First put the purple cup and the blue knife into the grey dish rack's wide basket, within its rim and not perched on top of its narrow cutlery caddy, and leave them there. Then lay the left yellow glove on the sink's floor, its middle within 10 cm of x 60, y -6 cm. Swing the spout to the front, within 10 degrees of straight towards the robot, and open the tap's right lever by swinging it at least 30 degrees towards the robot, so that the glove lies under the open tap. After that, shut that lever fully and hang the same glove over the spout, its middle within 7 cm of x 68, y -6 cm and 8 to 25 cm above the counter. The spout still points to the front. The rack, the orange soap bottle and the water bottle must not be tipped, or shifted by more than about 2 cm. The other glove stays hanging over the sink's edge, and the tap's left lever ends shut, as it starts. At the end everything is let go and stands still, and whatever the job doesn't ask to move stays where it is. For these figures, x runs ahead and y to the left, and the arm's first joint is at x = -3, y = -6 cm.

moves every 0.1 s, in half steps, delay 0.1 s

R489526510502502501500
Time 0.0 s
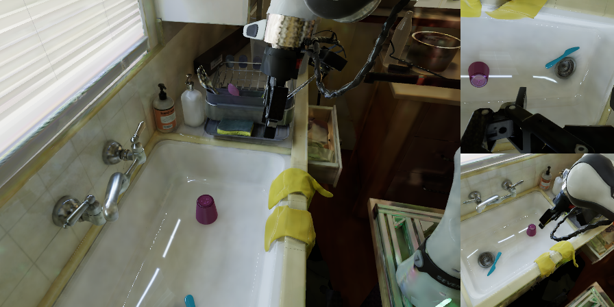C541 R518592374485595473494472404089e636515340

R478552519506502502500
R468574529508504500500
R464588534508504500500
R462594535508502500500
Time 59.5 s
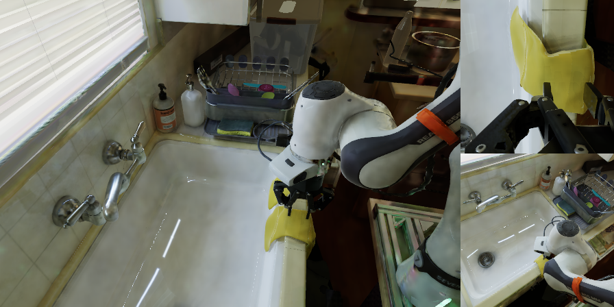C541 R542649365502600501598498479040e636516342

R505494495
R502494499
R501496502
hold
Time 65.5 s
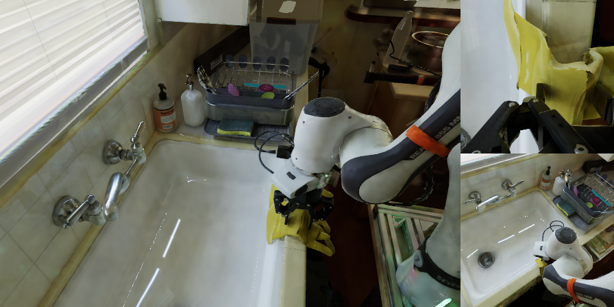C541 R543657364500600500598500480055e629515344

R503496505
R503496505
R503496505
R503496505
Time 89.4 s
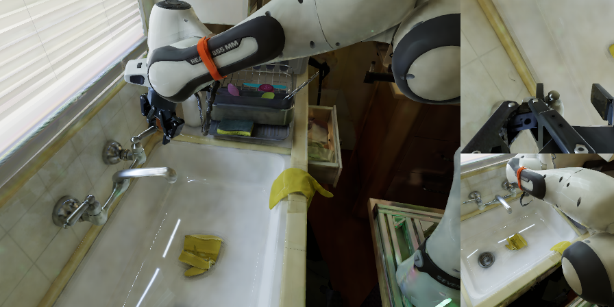C541 R450621410475596508575525438055e570533351

R497512470494504500500
R496512474494504500500
R497508481
R499504489
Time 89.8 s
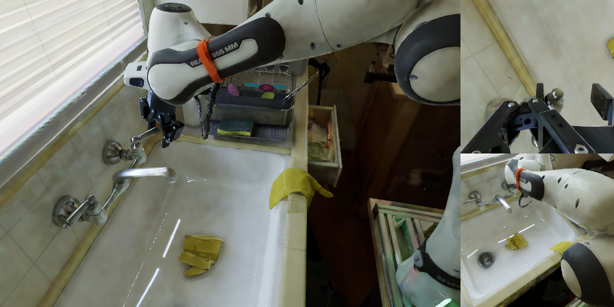C541 R450622407474596506574524437055e570533350

R499502496
hold
hold
hold
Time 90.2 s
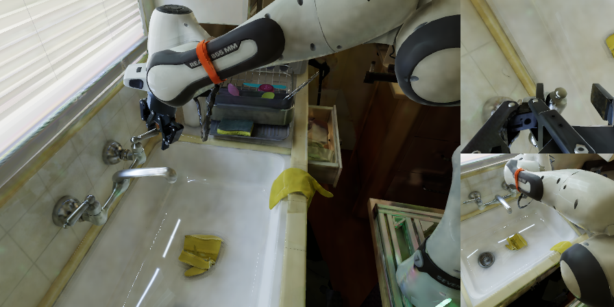C541 R450623406474596505573523436055e570533349

hold
R480500513502490499500
R458500524505482497500
R438500538507476498500
R424500552509472498500
R434502553506478500500
R436504555506480500500
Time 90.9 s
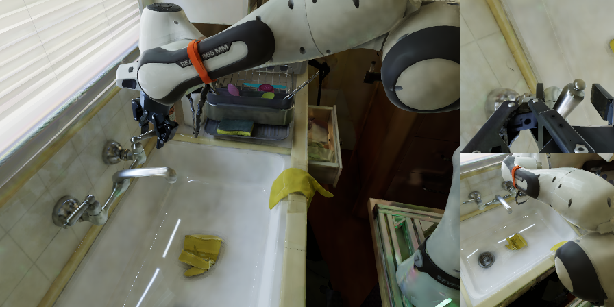C541 R445622407475597505579524444055e566536351

R439504552504482499500
R442500549504482499500
R445498543506486502500
R444498539505488503500
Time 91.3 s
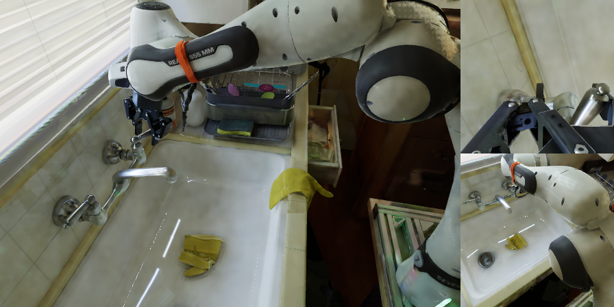C541 R440623411477597505584522451055e561542353

R446496533505488505500
R449496530503488505500
R451496530503488503500
R454496531503490503500
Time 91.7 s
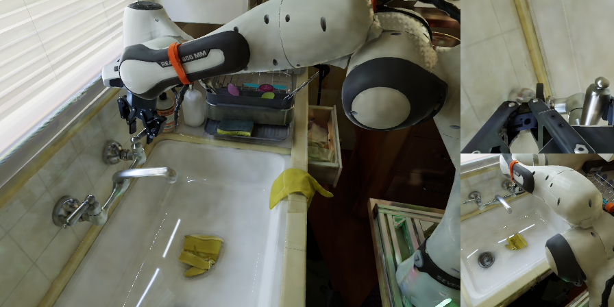C541 R436623412477597505586523455055e558546355

R454496533505490503500
R459496531505492505500
R466496528503494505500
R470496527503496505500
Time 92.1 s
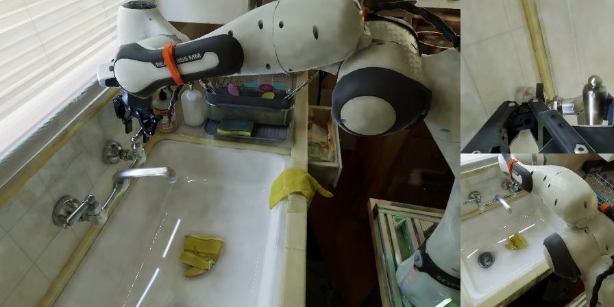C541 R434623413477597505588523458055e556550357

R472496526503496505500
R474496526503496505500
R475496524503498505500
R477496523
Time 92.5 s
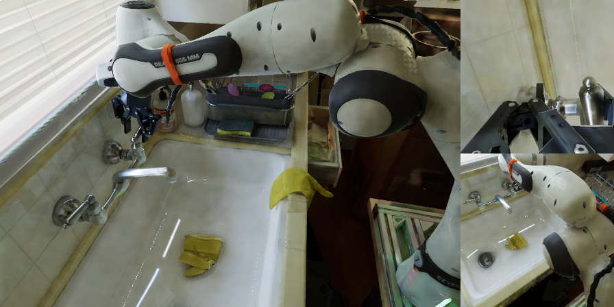C541 R433624414477597504588523459055e555551357

R482492522
R483486516
R486482515
R486482515505498505500
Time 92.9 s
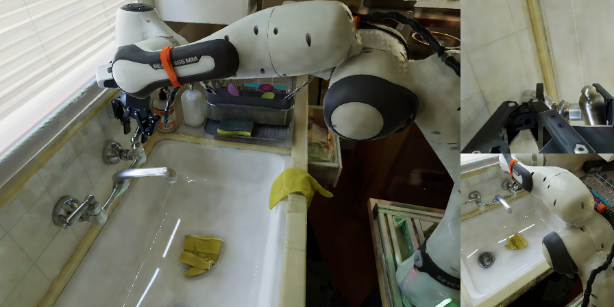C541 R432625415477597504588522459055e554553359

R486482515505498505500
R486482515505500505500
R502482507505500505500
R521482499505500505500
R533456494505500505500
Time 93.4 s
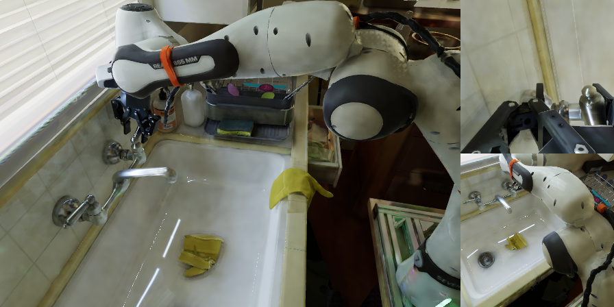C541 R432625415477597504589522459055e555553359

R546430489503500505500
R571408483501504502500
R592396479500510500500
R613426478499518498500
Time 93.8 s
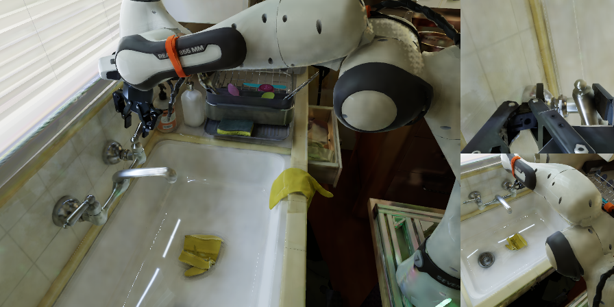C541 R434618415474596504587525458055e558547357

R630458476497526495500
R639488477497530495500
R613500480499524496500
R611510478499526498500
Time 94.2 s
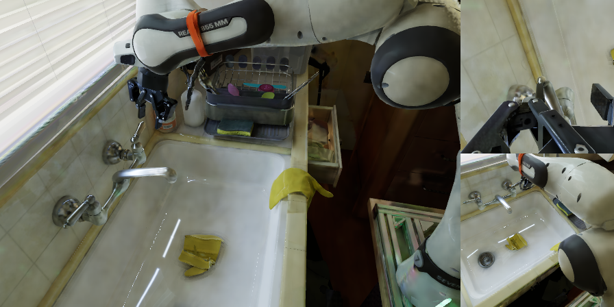C541 R446612414475597504583523449055e567536354

R614514476499528498500
R622516476499532498500
R603508478500524500500
R598518474498526499500
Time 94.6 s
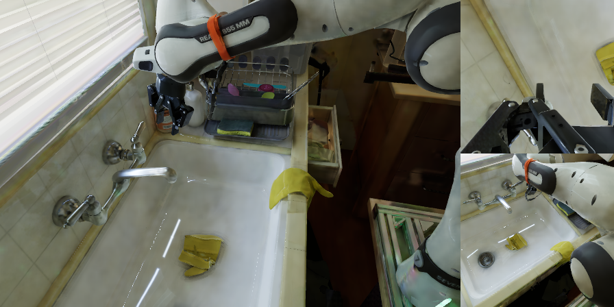C541 R458616412478597504576520439055e575530351

R596530472498530499500
R596542472498532499500
R591556468498536499500
R585562467496538499500
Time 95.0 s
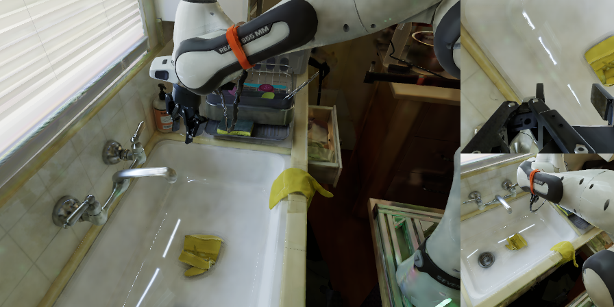C541 R467622410479598505567518428055e580526350

R579562467496536499500
R568566468498534501500
R562568469498534501500
R558572468498534501500
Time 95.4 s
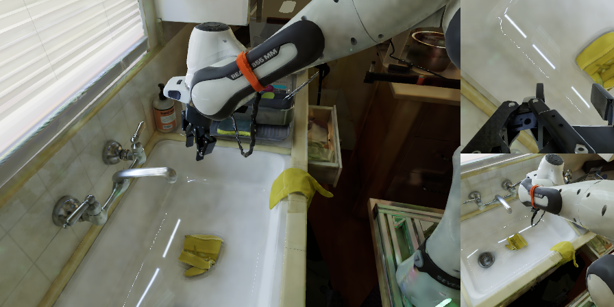C541 R475634406481598505554514417055e582525348

R546548473498524501500
R540552475498524501500
R533558476497528503500
R534572472495532503500
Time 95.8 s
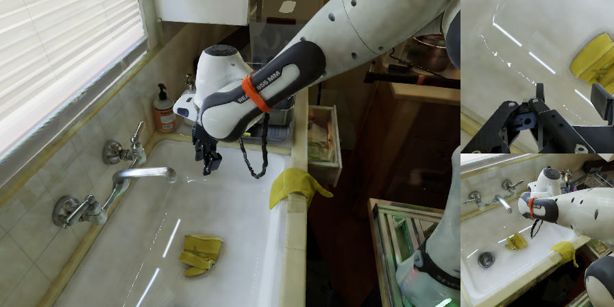C541 R480644403483598505543512411055e581525348

R529556477496524501500
R524560473496526501500
R518564470495528503500
R518574463495532503500
